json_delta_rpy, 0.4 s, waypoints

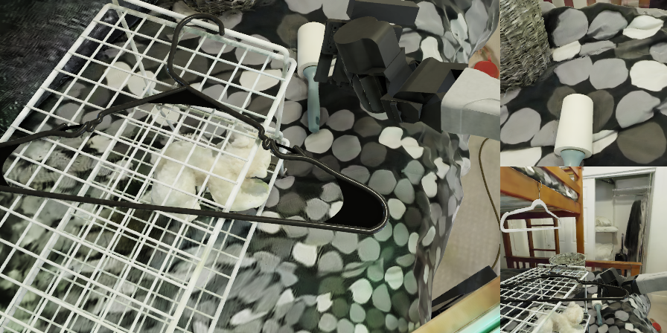R 562 131 440, 81 -36 -46, -47 -87 -14, 67. Camera 209 503 1074, 37 -20 -91, -48 -88 0

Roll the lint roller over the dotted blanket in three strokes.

{"arm": {"position": {"x": 9.3, "y": 7.9, "z": -28.1}, "rotation": {"roll": -0.5, "pitch": 1.0, "yaw": -2.4}, "grip": 0.92}}
